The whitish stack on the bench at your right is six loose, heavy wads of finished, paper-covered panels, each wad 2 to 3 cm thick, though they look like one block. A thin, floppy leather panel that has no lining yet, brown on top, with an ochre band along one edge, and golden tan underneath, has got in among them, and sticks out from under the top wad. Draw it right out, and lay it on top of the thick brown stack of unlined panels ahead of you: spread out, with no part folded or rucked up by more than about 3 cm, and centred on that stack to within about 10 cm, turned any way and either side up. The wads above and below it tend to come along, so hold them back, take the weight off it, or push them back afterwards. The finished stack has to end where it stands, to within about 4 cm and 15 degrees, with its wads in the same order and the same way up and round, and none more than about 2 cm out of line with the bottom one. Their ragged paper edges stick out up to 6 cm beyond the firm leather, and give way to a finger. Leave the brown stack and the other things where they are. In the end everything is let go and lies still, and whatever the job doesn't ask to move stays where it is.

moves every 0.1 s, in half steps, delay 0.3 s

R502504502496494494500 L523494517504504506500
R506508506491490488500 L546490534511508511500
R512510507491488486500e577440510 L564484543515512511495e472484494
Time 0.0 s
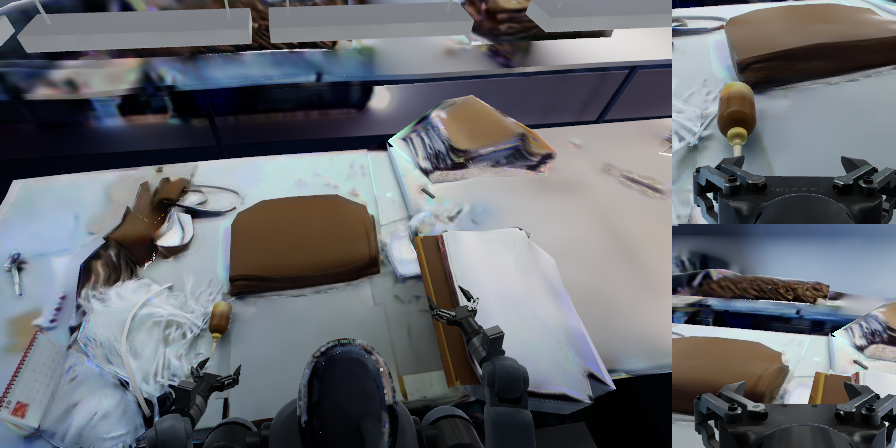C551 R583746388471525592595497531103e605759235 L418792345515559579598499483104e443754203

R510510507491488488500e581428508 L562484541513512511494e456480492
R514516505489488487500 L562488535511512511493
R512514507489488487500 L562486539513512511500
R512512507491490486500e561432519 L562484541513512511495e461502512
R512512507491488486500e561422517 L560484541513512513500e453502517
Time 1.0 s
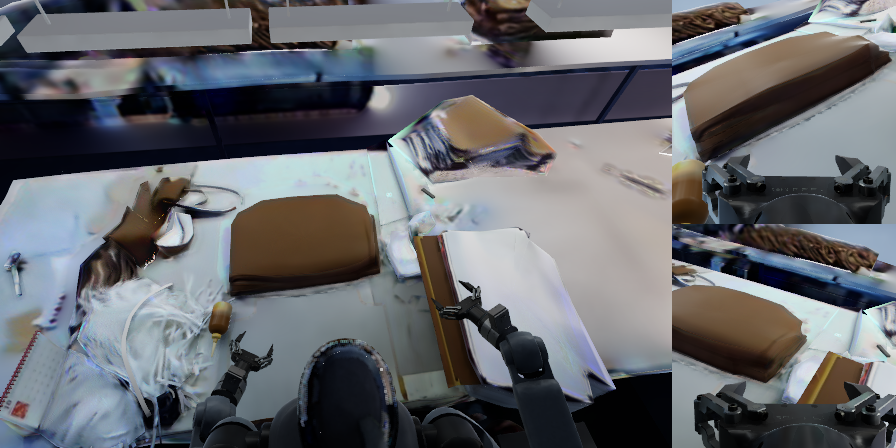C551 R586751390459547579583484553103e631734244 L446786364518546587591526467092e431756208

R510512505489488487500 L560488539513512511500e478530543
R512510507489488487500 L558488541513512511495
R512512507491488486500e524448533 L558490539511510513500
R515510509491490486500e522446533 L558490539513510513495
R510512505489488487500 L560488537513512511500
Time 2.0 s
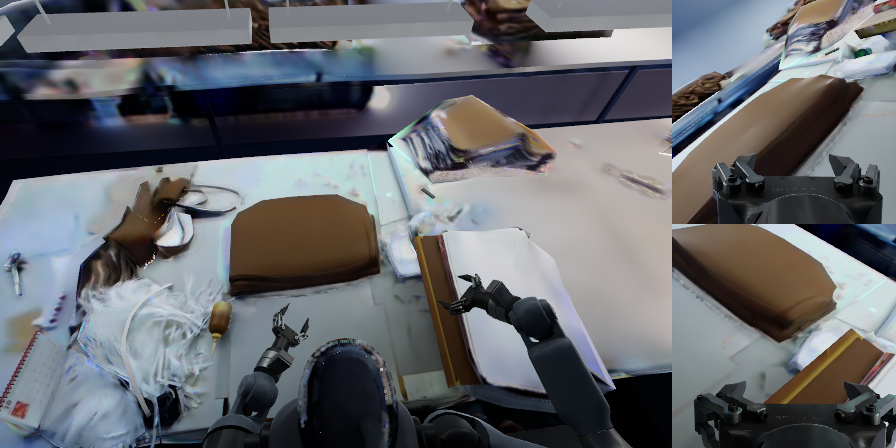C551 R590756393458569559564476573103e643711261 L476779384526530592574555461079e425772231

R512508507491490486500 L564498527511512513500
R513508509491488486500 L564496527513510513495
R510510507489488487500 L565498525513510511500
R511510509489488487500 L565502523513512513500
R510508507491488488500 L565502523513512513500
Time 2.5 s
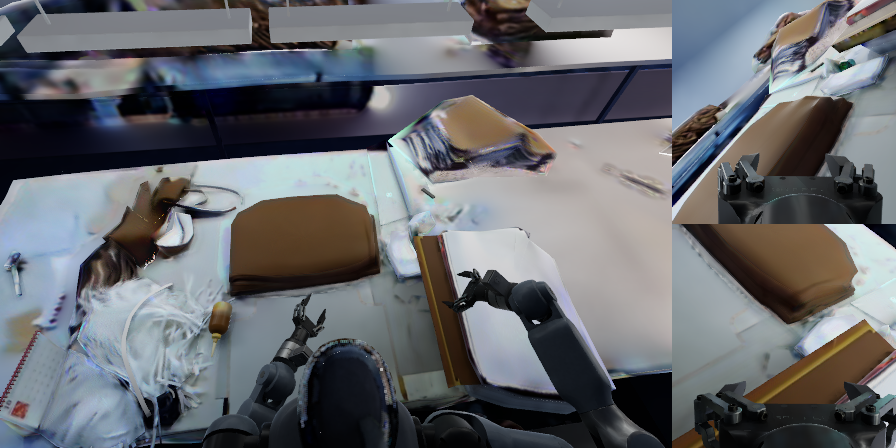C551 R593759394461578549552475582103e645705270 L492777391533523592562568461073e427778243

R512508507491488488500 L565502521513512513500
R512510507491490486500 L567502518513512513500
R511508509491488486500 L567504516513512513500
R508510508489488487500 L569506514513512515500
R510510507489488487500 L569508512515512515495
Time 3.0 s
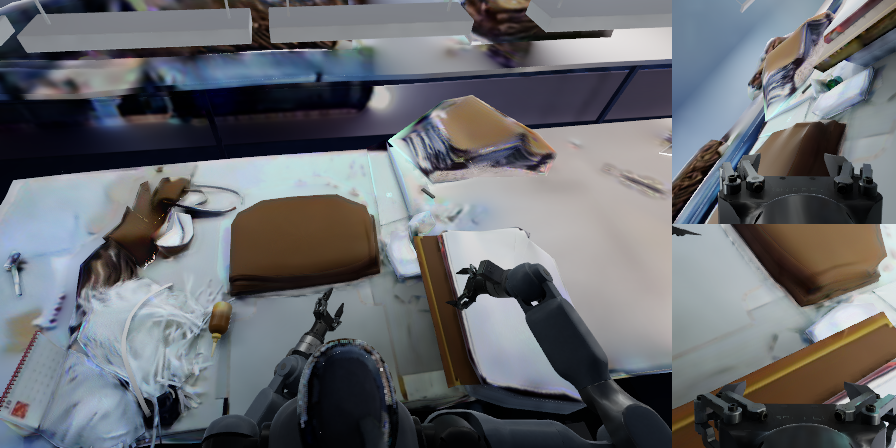C551 R595761396465585539541477588103e646699280 L507777396539517590550578464071e429782253

R510512505491488486500 L569506510515512513495
R512512507491488486500 L569512510513512515500e499504556
R508512506489488489500 L571510508513512515500e497502560
R510510505489488489500 L571510508513512515500
R512510505491488486500 L570512506513512515500
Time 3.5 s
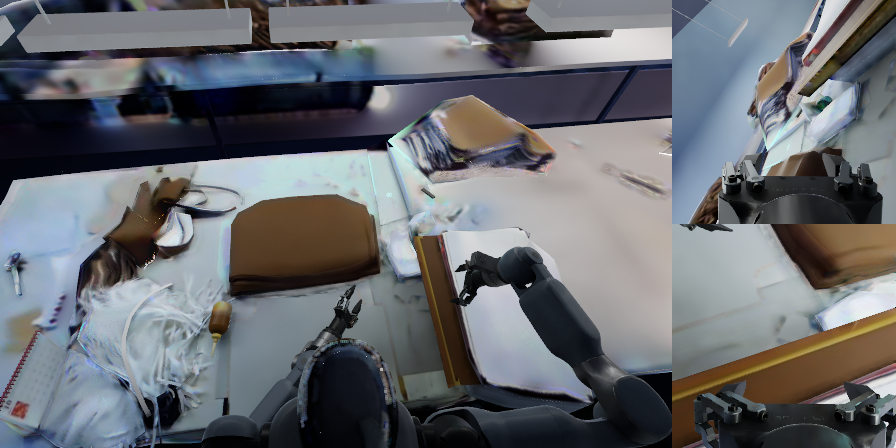C551 R597764397473593527527480594103e644693291 L526777399548510587534589470067e432784265

R510510507491488486500 L570510506515514515500
R508512506489488487500 L570512506513514515500
R510512505489490487500 L571512508513512515500e509496562
R510510505489488487500 L572512506515512515500e510494566
R512510507491488486500 L568512506515512515495
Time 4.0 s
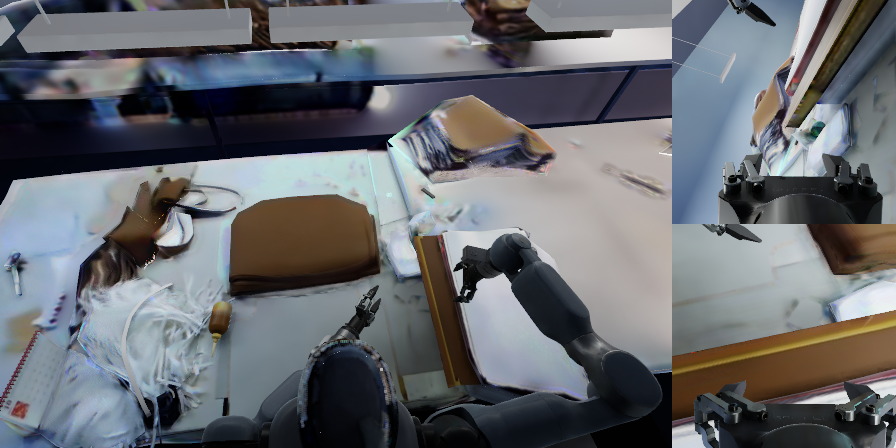C551 R599766399481597517515486598103e642688300 L542779401556507583520596478067e434785277

R512510507491488486500 L570514506513512515495
R510510503491490488500 L564510507513512513500
R508508506491492490500 L554510505511510511500e511488553
R508508504494492492500e481470527 L540510506509506510500e505486552
R504506502496496494500e485470517 L524504505506504508500
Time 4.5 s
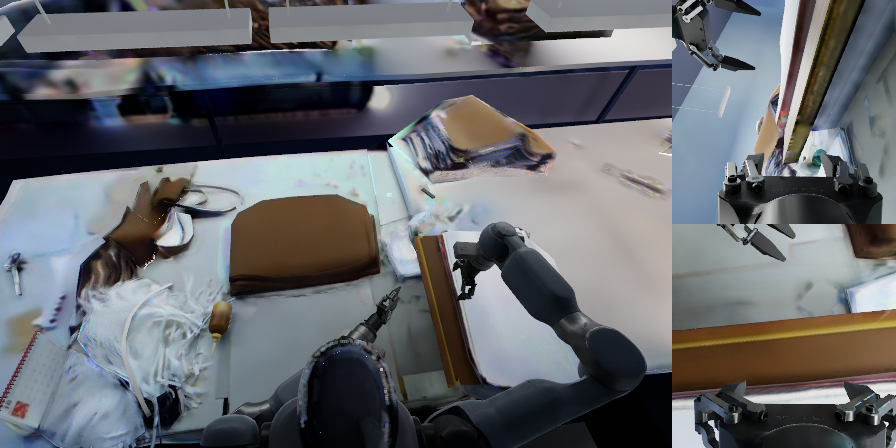C551 R602768400492599507502493600103e637683310 L562781402565504576504599491063e439783292

R506500504498498494500 L520504503504504506500
R504500506498496496500 L522504503504504506500
R504502504498496496500 L522504501504504504500
R504504500 L518504501502502504500e498488530
R502504500498498496500e487476511 L514504501502502504500e494486534
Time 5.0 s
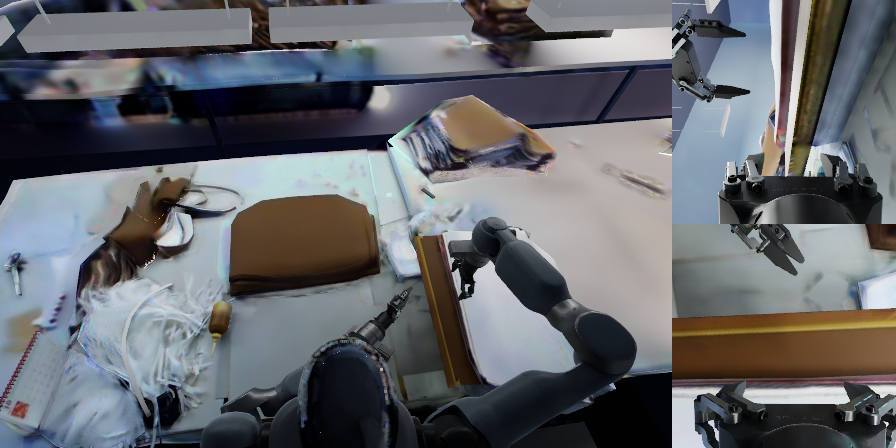C551 R603769401497600503497497600103e634678315 L570782403568504574498600496063e440781301

R502502500e485470513 L512500503504504504500
R504498504498496496500 L510504503
R504498504 L512504501502502502500
R502500502 L514502499
L506502502e497490520
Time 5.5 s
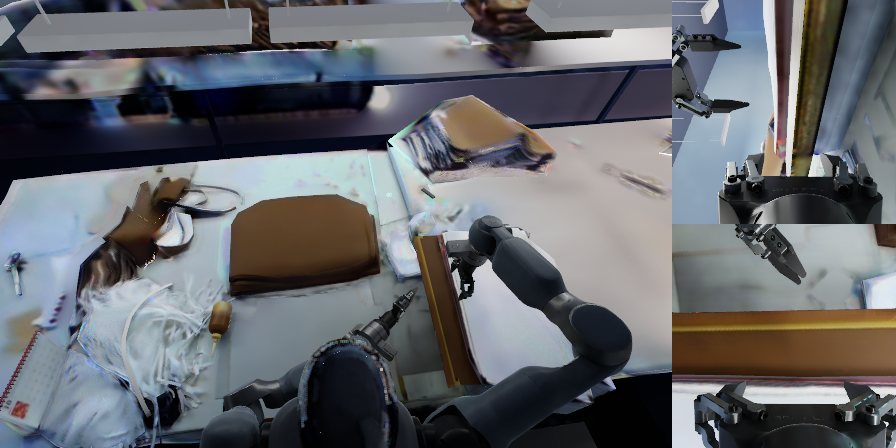C551 R603770401499600501495499600103e632674317 L573783403569505572495600498063e441779306

Re492488504 Le493490518
Re492488504
R502498504
R502498502
hold
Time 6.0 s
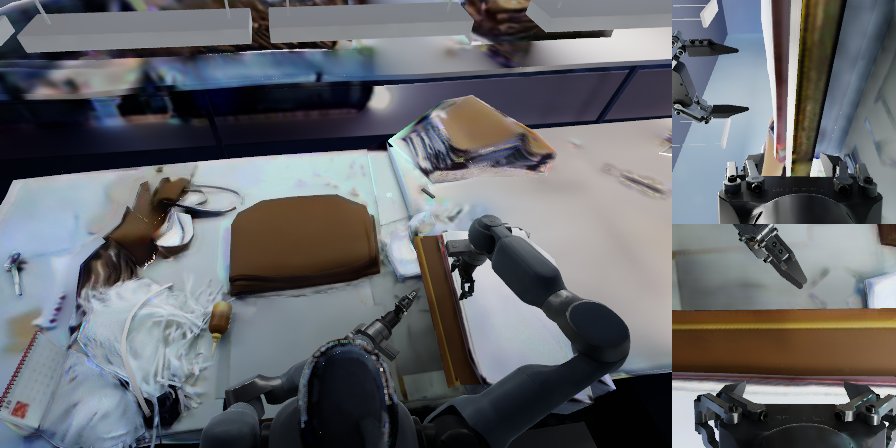C551 R604770401500600500495500600103e631673318 L575783403570504571495600499063e441778308

hold
hold
hold
hold
hold
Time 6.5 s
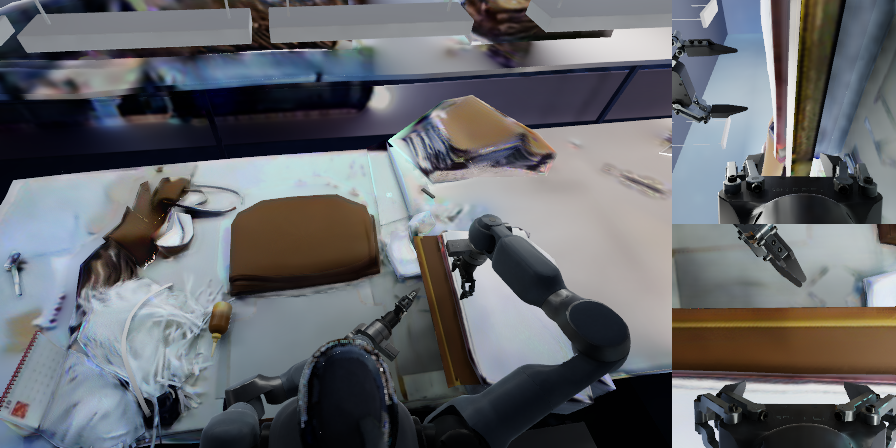C551 R604770401500600500494500600103e631672318 L575783403570504572494600499063e442778308

R504522504498498498500 L517504509502500502507
R510544505 L535508518502500502507
R514554501 L545508522500500502514
R514550501 L541510522500500502510
R510536501e493500512 L537506520500502502506e532484532
R508526500e493494510 L533504516e524482533
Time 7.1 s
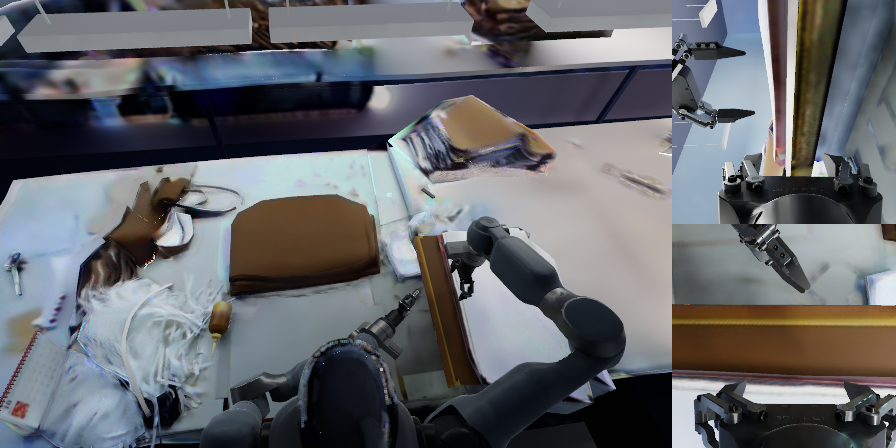C551 R605777402501600500493500600103e630673320 L580784406569504572494600500071e446777311

R508516500 L525500517
R504508500 L516500507
R504506500 L512502505
R506506500 L514498505
R508506500 L516496505e509488520
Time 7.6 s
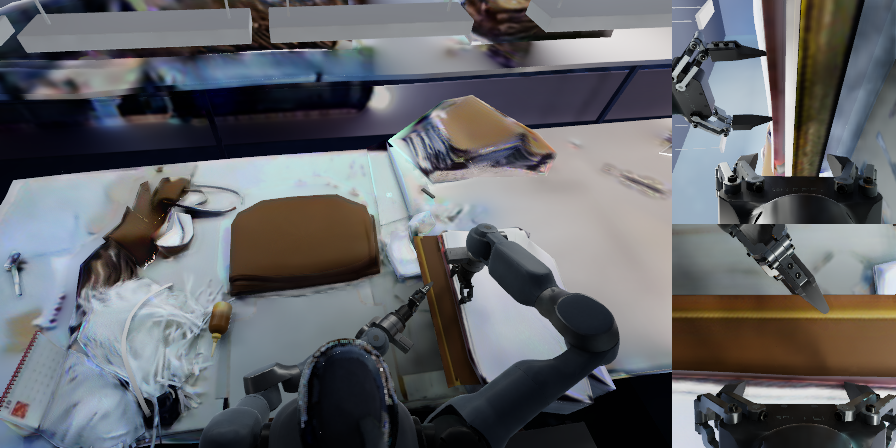C551 R607782403501600500493500600103e629674322 L587785410570505571493600500077e453774317

R506506500 L512498505e507486522
R506504500 L512498505
R506504500 L512498503
R508506500 L512496505
R506506498 L508496504
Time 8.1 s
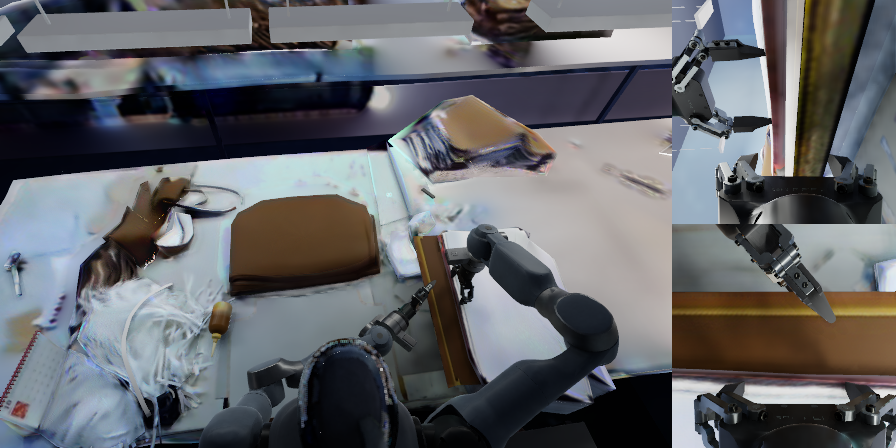C551 R607783403500600500493500600103e629674322 L590785411570505571493600499077e455772320

R504504498e496490502 L506496502502500500460e499482524
R504502498e496490502 L504500498500500500460e501490512
R506500498 L504498498502500502460
R504500500 L502498500500500500460
R504502498 L504496498502502500464e502504496
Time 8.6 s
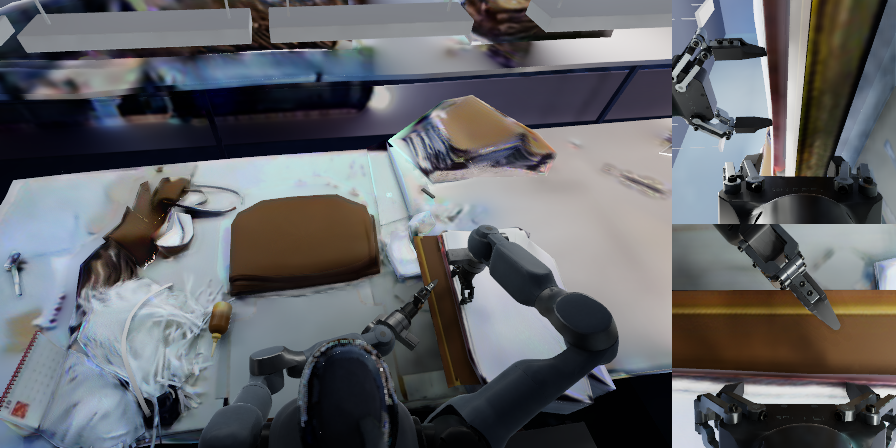C551 R608784403500600500493500600103e629674322 L592784412570505572493600500047e455767327

R504502498 L502498500500500500478e502506494
L500502500498500500492
L500498500502500500492e500504496
L500498500502500500492e501508490
hold
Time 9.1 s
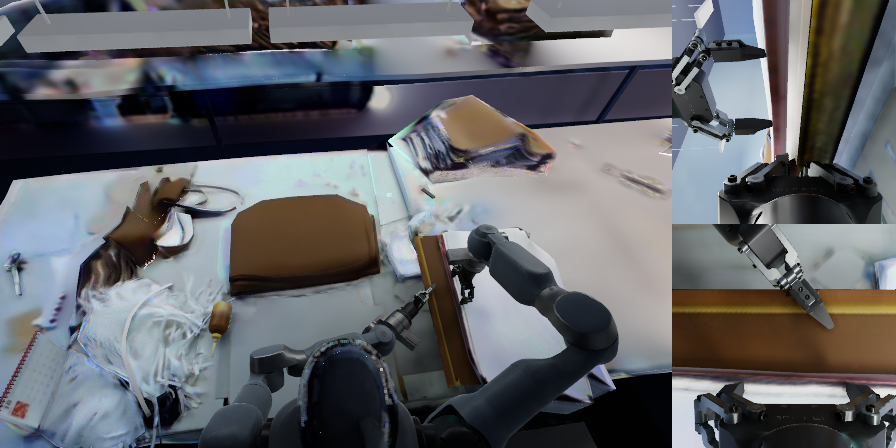C551 R608784403500600500493500600103e628673323 L592785412570505572493600500010e455766327

hold
hold
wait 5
L472500492
L445498485498496500492
R506502500 L427500486
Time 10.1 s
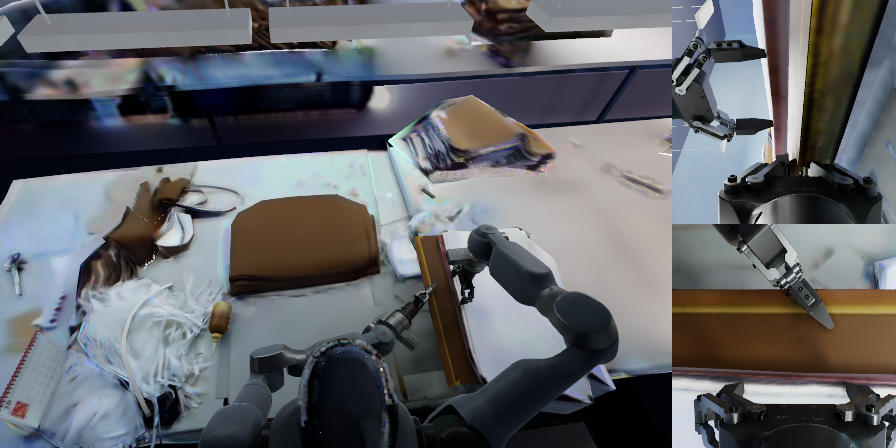C551 R608784403500600500493500600103e628673323 L592784412570505571493600500010e453767327

R506500500 L421498492500492500491
R506500502 L416500496500492502491e436518463
R508502502 L416500496498492502491e438520457
R508502502 L412498499498490502491
R508502502 L414494499498490504491
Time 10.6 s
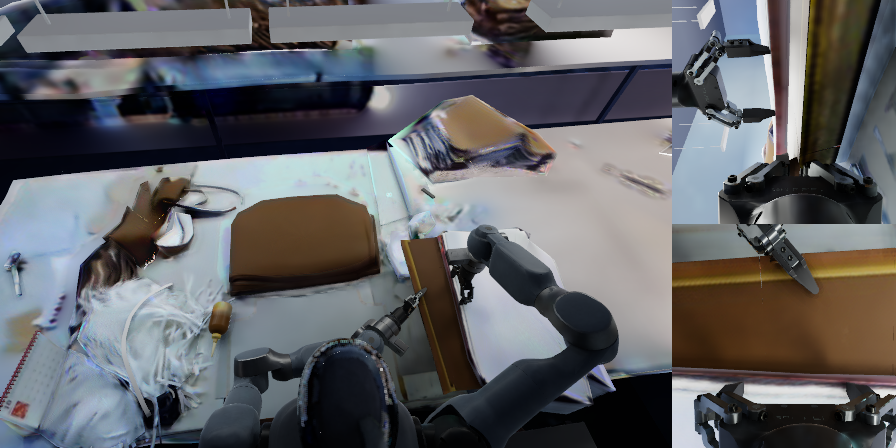C551 R607784403500600500493500600103e628673323 L581783406570505571493600500010e443768325

R508502502 L414490499498490506492
R508502502 L416488496500490508491e442504461
R508502500 L418486494501490510492e446508455
R508502500 L416486494497490510492
R506500500 L418482494499490510491
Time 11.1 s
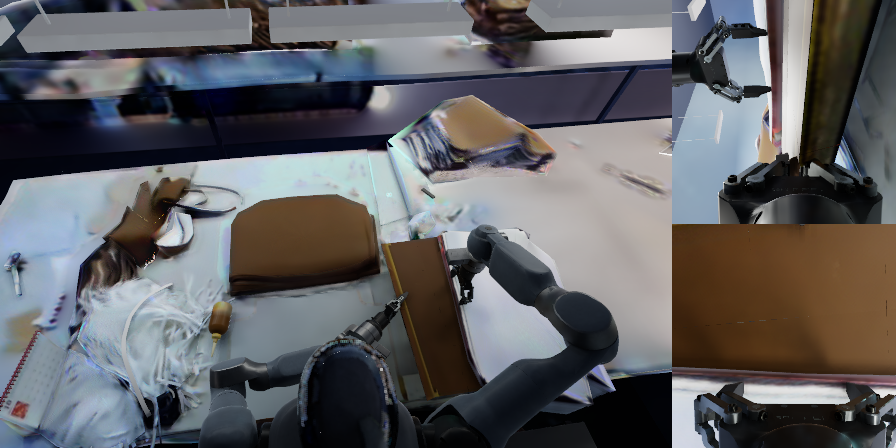C551 R607784403500600500493500600103e628673323 L563782401567509574487599499010e426769317

R506500502 L418478496501490512491e448496461
R506500502 L419480492499492512491e453500450
R504500500 L421480490497492510492
R504500500 L423480490499492510492
L425476490501492510492e456490456
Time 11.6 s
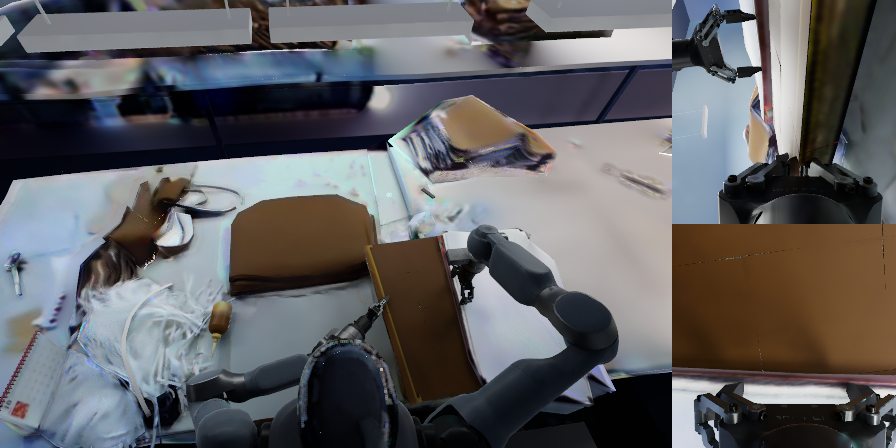C551 R608784403500600500493500600103e628673323 L545780396562518577477597496010e414768308

L425478488501492510492e459496446
L427484484498494506492
L429486482500496504492
L429488482500494504492e457484442
L431488484500494502492e464488434
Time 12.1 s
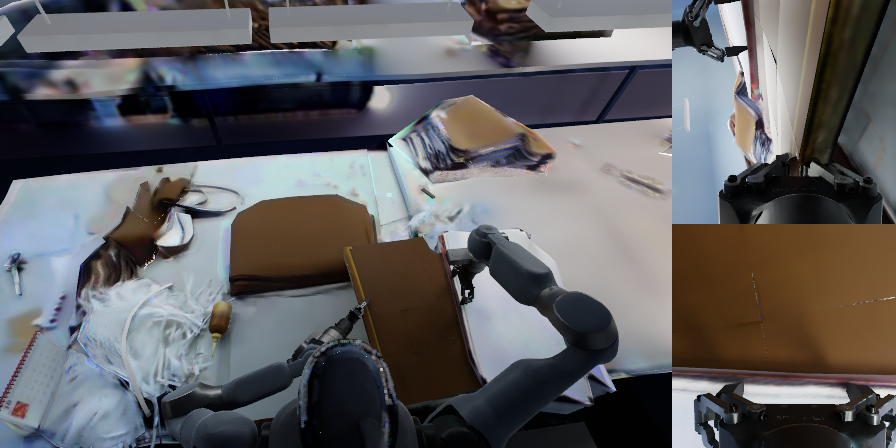C551 R608784403500600500493500600103e628673323 L528776392556525579468594493010e402765297

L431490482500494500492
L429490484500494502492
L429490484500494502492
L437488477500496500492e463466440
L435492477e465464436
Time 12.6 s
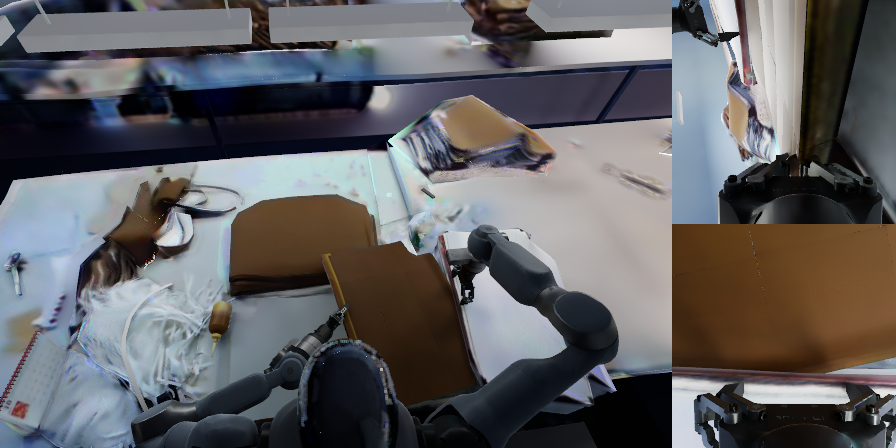C551 R608784403501600500493500600103e628673323 L512776387553527581466594491010e392760285

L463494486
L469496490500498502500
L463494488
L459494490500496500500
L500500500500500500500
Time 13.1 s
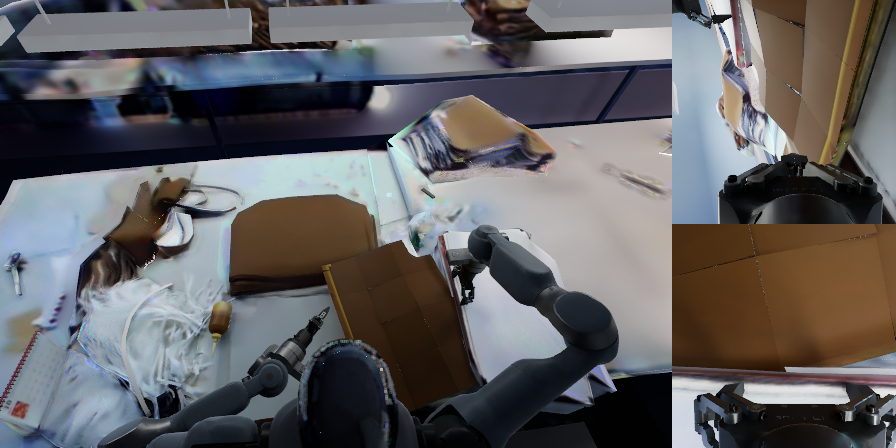C551 R608784403501600500493500600103e628673323 L497774383550528582465593490000e382750274

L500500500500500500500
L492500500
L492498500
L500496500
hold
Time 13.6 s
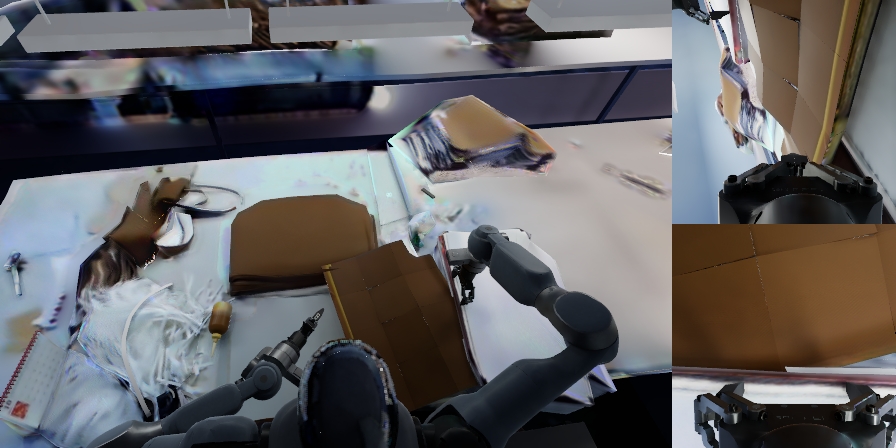C551 R608784403501600500493500600103e628673323 L492775382548528583464593490000e380747271

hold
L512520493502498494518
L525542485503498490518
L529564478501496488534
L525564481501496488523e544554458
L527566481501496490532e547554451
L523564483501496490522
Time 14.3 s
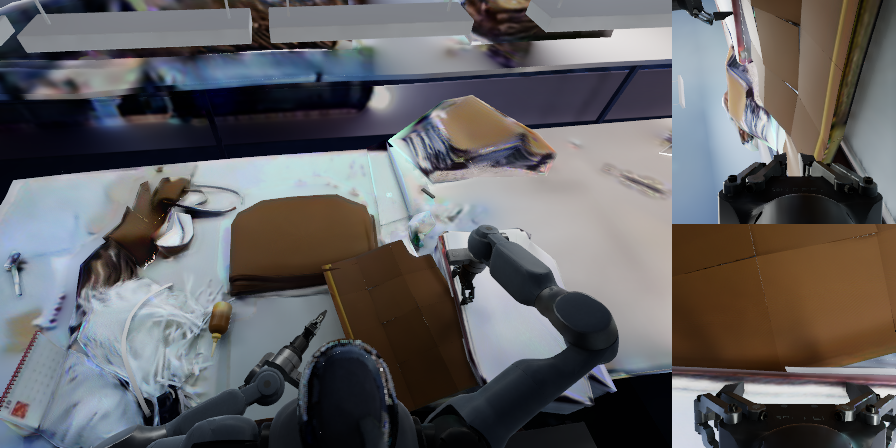C551 R608784403501600500493500600103e628673323 L496778380549523584469595492018e383750269

L526556491501496490531
L528552497500496492521e550544469
L532536506500498496511e553544475
L533528514500498496500
L531514524
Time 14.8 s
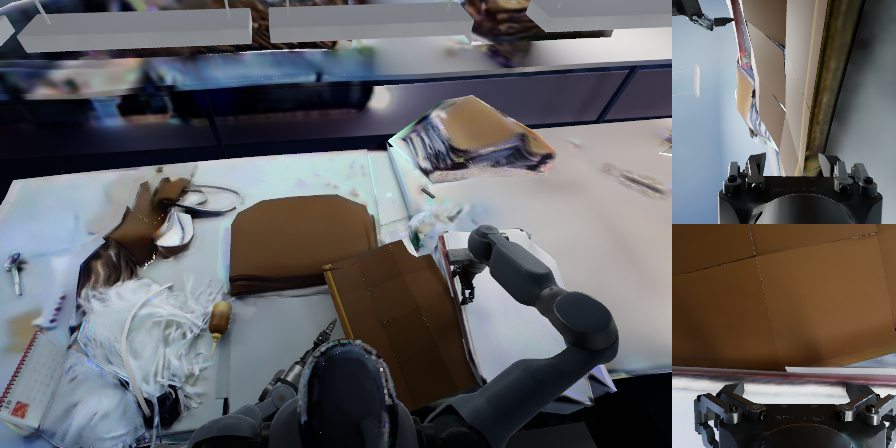C551 R608784403501600500493500600103e628673323 L504793376548515586480598494069e394763261

L529508524
L523502521e534524502
L515504511e528516491
L509506510500500500495
L511506509500500502495
